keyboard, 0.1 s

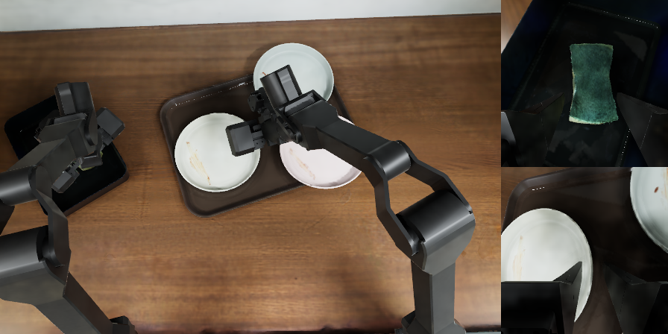R -4 763 369, -43 84 31, 87 29 41, 25. L -384 763 326, -45 86 24, 57 7 82, 66. Camera 791, -2 93 36, 100 2 0

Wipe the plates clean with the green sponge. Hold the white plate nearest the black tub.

R> r1 L> r1
